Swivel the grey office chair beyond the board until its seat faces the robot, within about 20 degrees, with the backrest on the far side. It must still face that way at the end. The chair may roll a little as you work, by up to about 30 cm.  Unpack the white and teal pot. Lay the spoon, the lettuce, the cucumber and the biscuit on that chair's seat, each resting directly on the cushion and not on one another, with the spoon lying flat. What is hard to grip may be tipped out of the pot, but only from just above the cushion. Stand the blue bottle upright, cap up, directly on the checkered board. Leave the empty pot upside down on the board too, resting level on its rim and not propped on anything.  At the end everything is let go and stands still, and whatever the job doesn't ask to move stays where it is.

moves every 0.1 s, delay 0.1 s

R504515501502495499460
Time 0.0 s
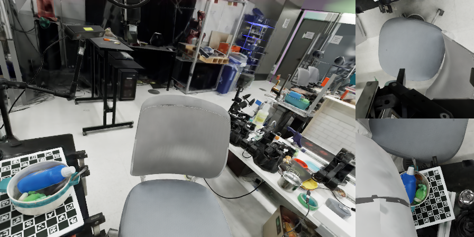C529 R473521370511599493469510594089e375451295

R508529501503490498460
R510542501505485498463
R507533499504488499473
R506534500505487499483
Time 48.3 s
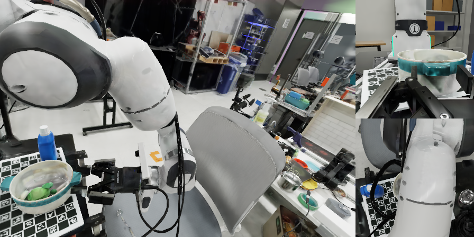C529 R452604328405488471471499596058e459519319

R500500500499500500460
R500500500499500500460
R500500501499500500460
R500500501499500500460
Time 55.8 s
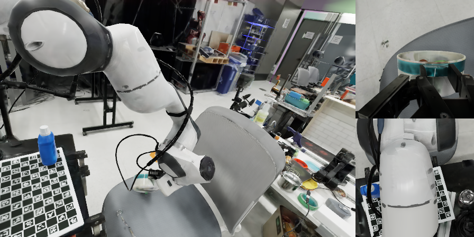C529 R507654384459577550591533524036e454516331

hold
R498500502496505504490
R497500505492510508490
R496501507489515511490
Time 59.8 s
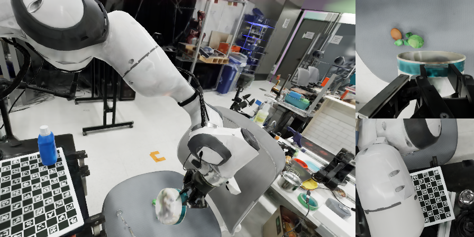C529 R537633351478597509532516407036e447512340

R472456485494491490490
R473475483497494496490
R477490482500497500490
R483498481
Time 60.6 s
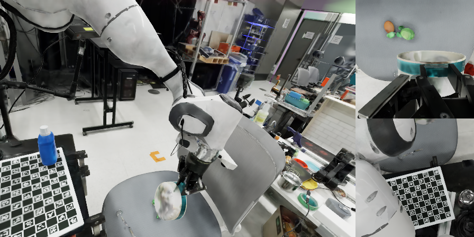C529 R531623347487599501540506409036e436498346

R496497501
R498500502
hold
R502502500
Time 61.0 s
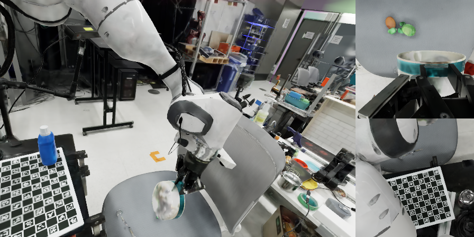C529 R529621348486599502541508409036e435495345

R502502499
R502502499
R502501500
R502501500
R502501500
R502501500
R502501500
R486483503498500503490
R470464506495499507490
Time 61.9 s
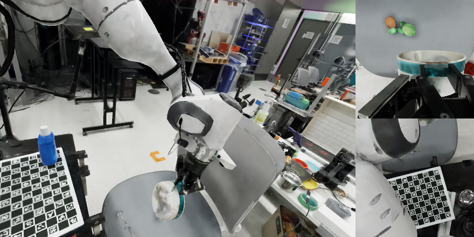C529 R529621347486599502541508409036e434494345

R454447509494499511490
R442434512493501513490
R452448508495502510490e464470507
R448449505495502511490e463473507
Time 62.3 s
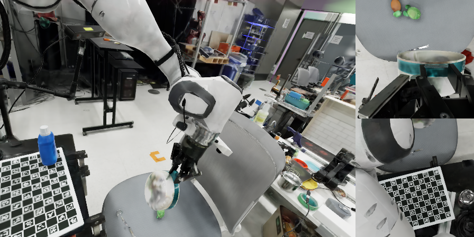C529 R519607351477597495544506410036e429488345

R444449502493502512490
R435450498490502516490
R429451498488501519490
R430462494488501521490e475493511
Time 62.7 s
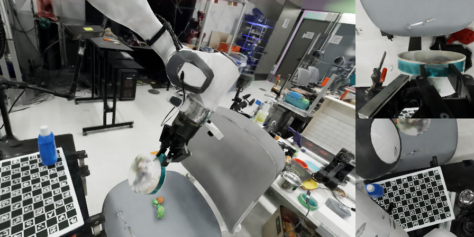C529 R504594351464592487545505411036e421483347

R436472490487501521490e481504516
R451483489489501516490
R456494485487499516490
R456499482485499518490e495527526
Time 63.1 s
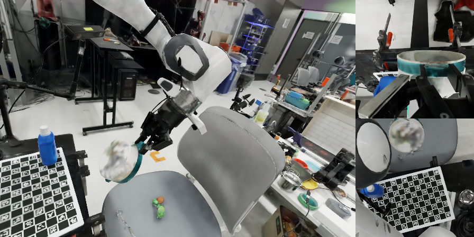C529 R489588350449583480544506411036e417482349

R465500485487499515490e495529527
R466504483487498516490
R466506483487497518490
R473503487489497515490
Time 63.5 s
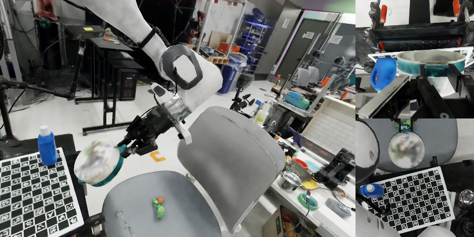C529 R476590344434569470544503410036e417488354

R472505486488496516490e499540526
R469506486487496518490e499544526
R475504489489496515490
R473507487488496516490
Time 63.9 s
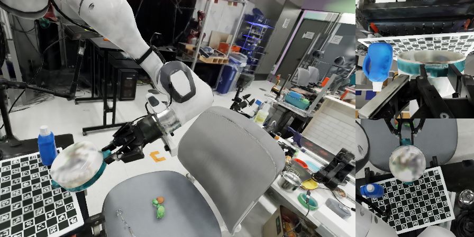C529 R466593339425554462546502411036e417496359

R469508485487496518490
R474504488489497516490e497538518
R474510488489497516490e497541517
R474514486489497515490
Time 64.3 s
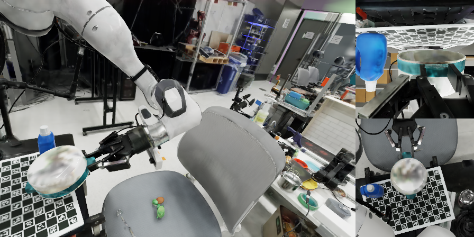C529 R458597335419540456548501412036e418504363

R473517487489497515490
R481511491491497512490
R487512493493498509490
R493511496495498506490
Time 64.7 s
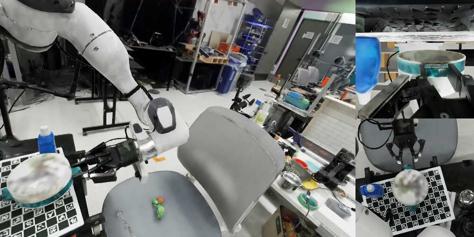C529 R450604330416524451550500414036e418514366

R496510498496499505490e499526506
R497510500497500505490e500525505
R498509501497500504490
R497508503498501503490
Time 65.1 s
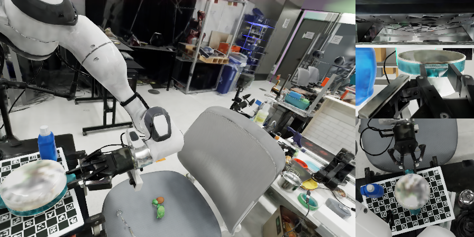C529 R448608328417520448552500415036e418519367

R497508505498501503490
R497507505498502503490
R497506506499502502490
R497506505499503502490
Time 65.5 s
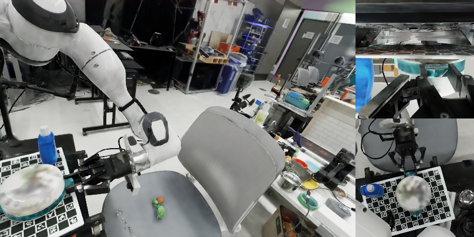C529 R447611327417518447553500416036e418523368

R498504506499503502490e499516502
R499502506499503501490e499514502
R500501507
R501500507
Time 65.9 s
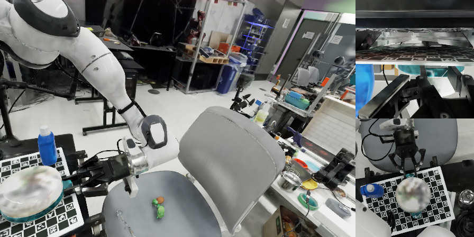C529 R446612327416516448553500415036e418525368

R502499507
R502498507
R502499505
R502499503
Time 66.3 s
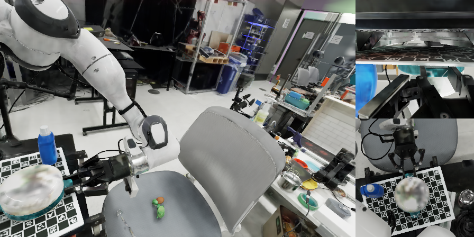C529 R446612328415516449552500414036e418526368

hold
hold
hold
hold
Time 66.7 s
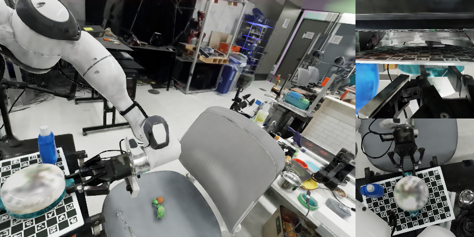C529 R447612329415516450551500414036e418527368

hold
hold
hold
R499499499
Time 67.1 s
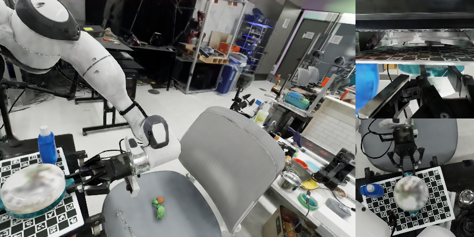C529 R447612329415516449551499414036e417527368

R499499499
R499499499
R499499499500500501520
R499499499500500501520
R499499499500500500520
R499500498500500500512
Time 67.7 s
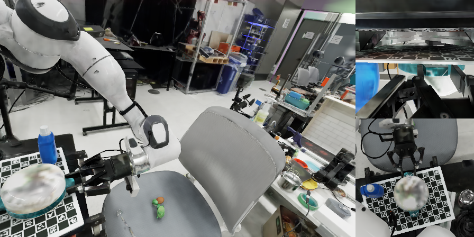C529 R447612329415515449551500414053e417527368

hold
hold
hold
hold
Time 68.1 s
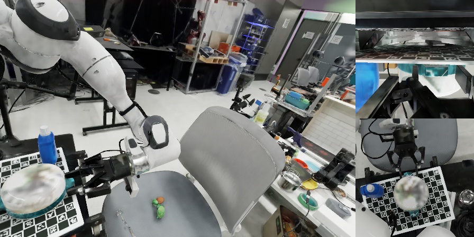C529 R447612329415515450551500414056e417527368

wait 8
R518487510504496499511
R535474520508492499511
R545472528513488499509
R548474534516485498500
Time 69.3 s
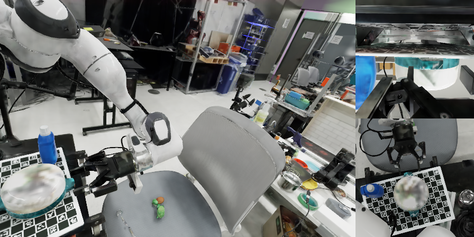C529 R453609331419519444557504418067e418525368

R535482527513489499500
R532490523514488500500
R532496519515487500500
R534499520517484500500
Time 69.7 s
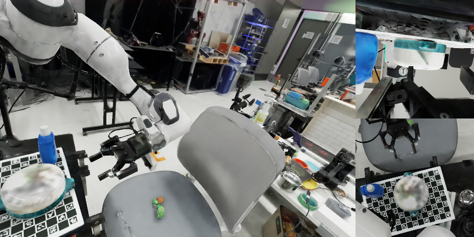C529 R463604339428529437568515428067e417520367

R535499523518483499500
R535499525519482499500
R534499526520482499500
R532502525520482500500
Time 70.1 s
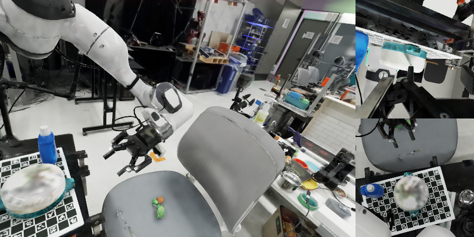C529 R474604345441543432580526446067e416516367

R531504524520482500500
R529510523520482500500
R527514522519482500500
R523521520519482500500
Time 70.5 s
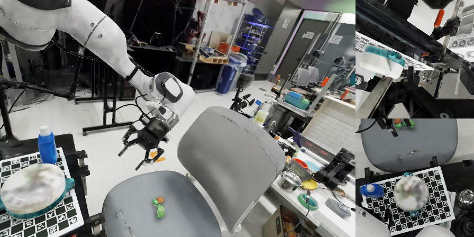C529 R483606351454557432589532467067e415512367

R520526519519482500500
R517532517520483500500e498483495
R514537516520483501500e500484495
R512540516520484501500
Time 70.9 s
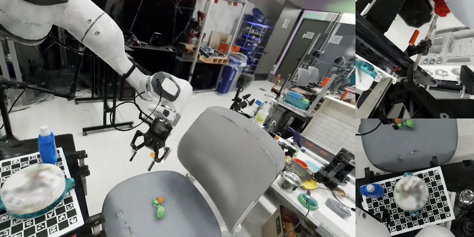C529 R493614356469570436594534492067e413510367

R512542516521484501500
R506530512516490502500
R506531512517491502500
R509534514519490502500
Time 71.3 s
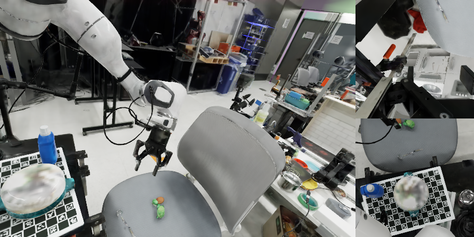C529 R498626360483581443593532517067e413508366

R506527512516493503500
R507530511516492503500
R510534514518490502500
R506528512515492502500
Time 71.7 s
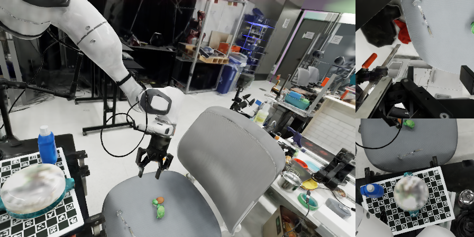C529 R503635364490588454590528534067e415508366

R507531512516491502500
R510535514518489502500
R507528511515492502500
R509531510516492503500
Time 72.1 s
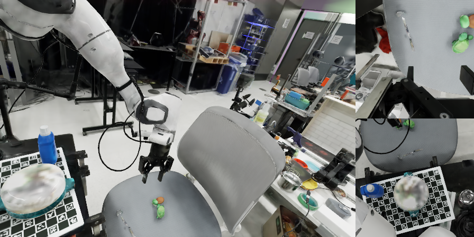C529 R506645367495594465584522549067e419509364

R512535512518490502500
R509529510515492502500
R510530508514492502500
R510530508514492502500
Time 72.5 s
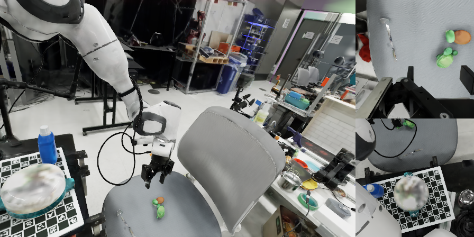C529 R510651370498597477578516560067e424510361

R510532510514492502500
R508526507510495502500
R509524506509496501500
R510523507508497501500
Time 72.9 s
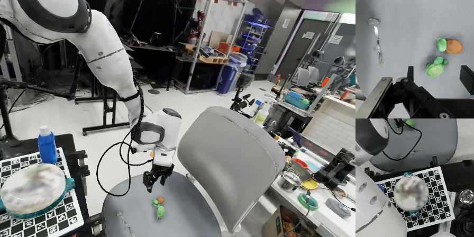C529 R512657372500599487572509569067e430512358

R509524508508497501500
R508523506508498501500
R508523505507498501500
R508522504507499502500
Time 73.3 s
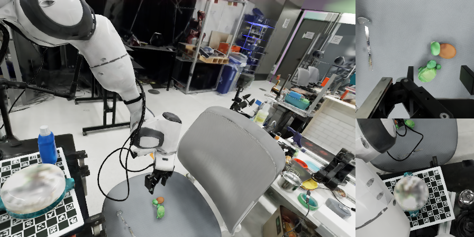C529 R513660374501600493567505574067e433513356

R508521504506499502500
R508521504506499501500
R507519503505500501500
R505517502504501501500
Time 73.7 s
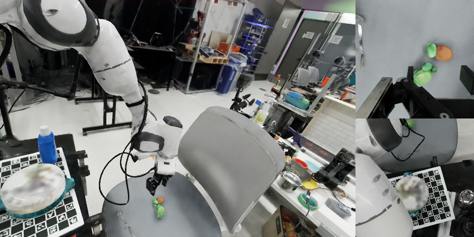C529 R515663374501600496564502576067e436515354

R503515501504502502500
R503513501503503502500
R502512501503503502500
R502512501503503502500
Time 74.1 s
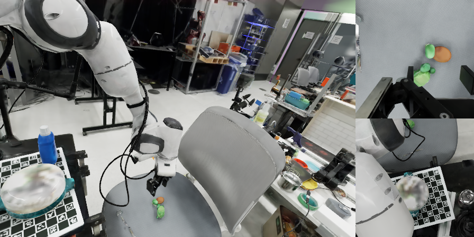C529 R515664375501600498564501577067e437516353

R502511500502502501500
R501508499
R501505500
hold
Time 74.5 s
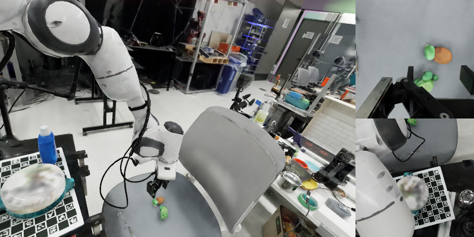C529 R516667375500600500565500576067e438518353

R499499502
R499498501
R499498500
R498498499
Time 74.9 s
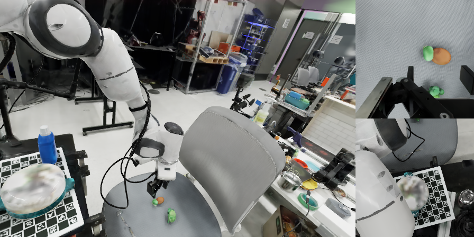C529 R516667375500600500565500576067e438519353

R498498499
R498498499
R498498499
R498498499
R498498499
R498500499500492501486
R498502499500484501486
R498504499500477501490
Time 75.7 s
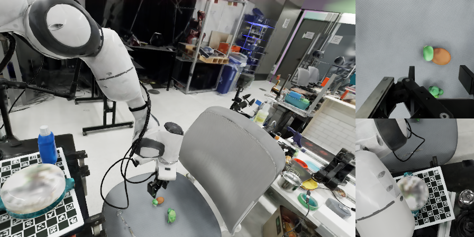C529 R516667375500600500562500578059e438519353

R499506498500474500500
R501507497499473500500
R502507497499472499500
R503507498500472499500
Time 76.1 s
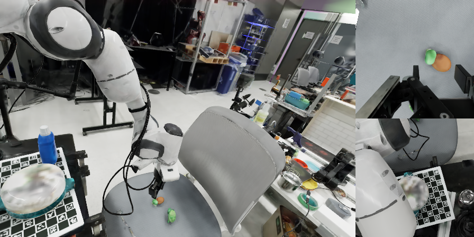C529 R514669375499600500538501593054e440519351

R504508499500472499500
R504508499500472499500
R505508499500472498500
R505509500500472498500
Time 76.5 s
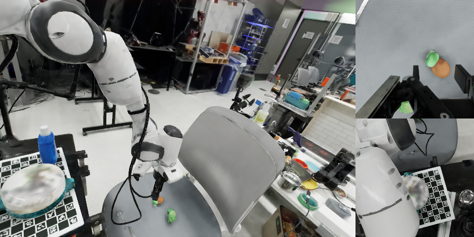C529 R514671375498600500511500599054e442519349

R505510500500471498500
R505511500500471498500
R505512499500471498500
R506512499500472498500
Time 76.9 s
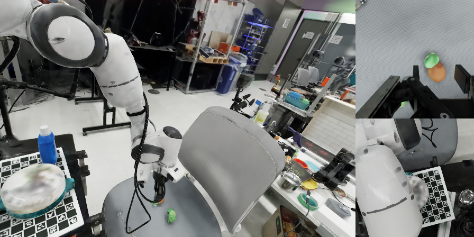C529 R514672375498600500482500598054e444520347

R506513500500472498500
R506514500500472498500
R506515501501472498500
R507517501501471498500
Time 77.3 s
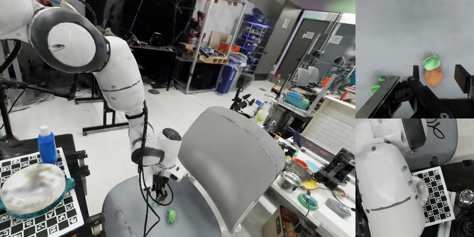C529 R513674374498600499459500591054e446521345

R507519501501471498500
R507522501500478498500
R507524501500485498500
R507524502500490498500
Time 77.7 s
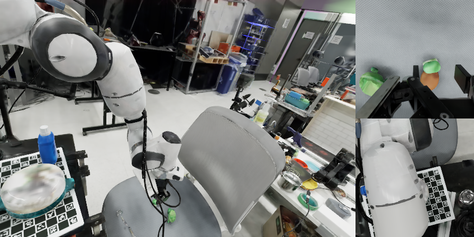C529 R513678374498600499436499577054e448524342

R507523503501492498500
R508521503501494498500
R508519502501495498500
R508518502500495497500
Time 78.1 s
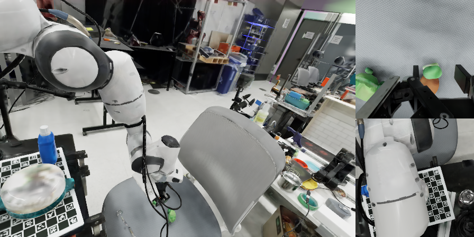C529 R513682374498600500432499573054e449528342

R508517502500495497500
R507515502500496497500
R507513502501497498500
R507510502501498498500
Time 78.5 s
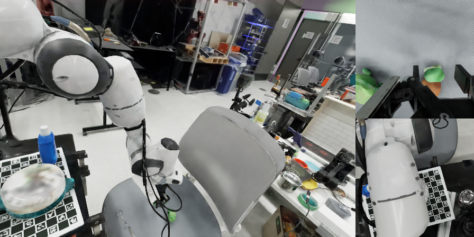C529 R513684374498600499430499572054e449530341

R507508502
R507507502
R506507502
R505507501
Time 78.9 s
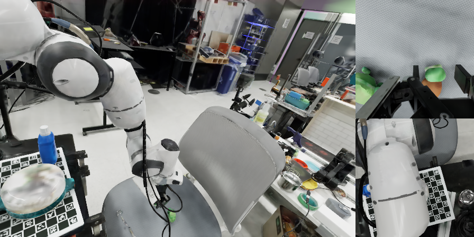C529 R514685374499600500430499571054e450531341

R503505500
R502503500
hold
hold
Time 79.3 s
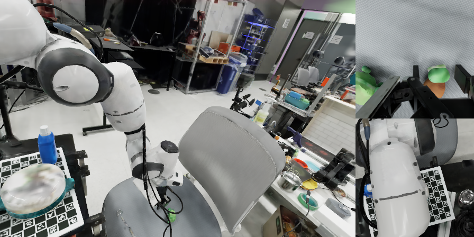C529 R515687374500600500429500570054e450533340

hold
hold
hold
hold
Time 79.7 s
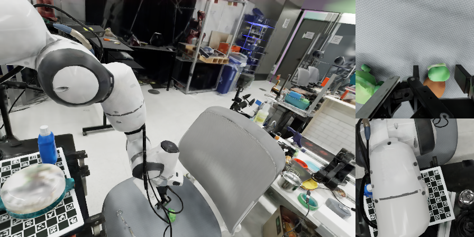C529 R515687375500600501429500570054e450533340

hold
hold
hold
hold
R499499500499500500460
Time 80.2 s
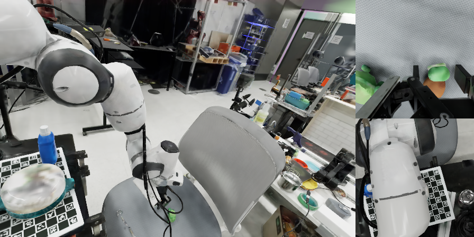C529 R515687375500600501429500571054e450533340

R499499499499500500460
R499499500499500500460
R498500498499500500460
R498502496499500500470
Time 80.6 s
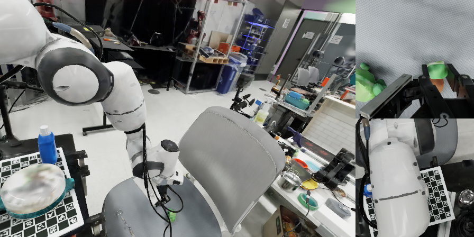C529 R515686376500600501429500571028e450533341

R498501496499500500472
R498501496499500500472
R498501496499500500472
R498501496
R498501497
R498501497
R498502497
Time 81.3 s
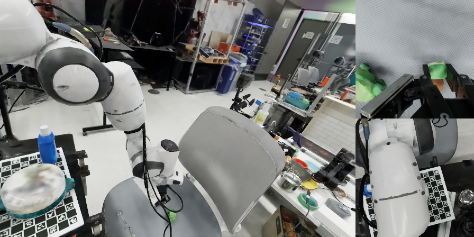C529 R515686376500600500429500571028e450533341

R498502497
R498502497
R499502498
R499502499
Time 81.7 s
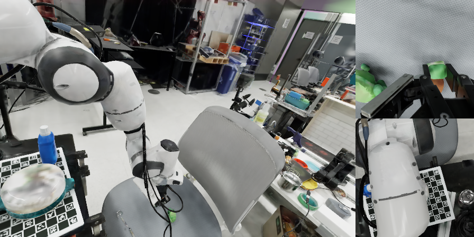C529 R515686375500600500429500571028e450533341

R499502499
hold
R499502501
R499502501
R499502501
R499502501
R499502501
R499502501
R499502501
R496491499
R494481498
R486481493
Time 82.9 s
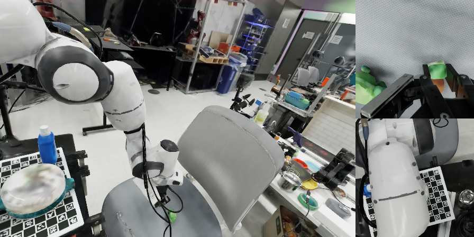C529 R514686374500600499430500571028e450531341

R482481492
R482481493
R485482497
R490486502
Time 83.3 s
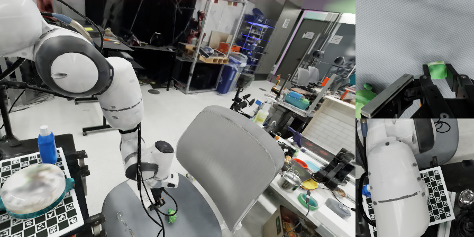C529 R508686368499600497430501571028e450528341

R495490507503499499490
R499493510503499499490
R502495511503499499490
R503497512503499499490
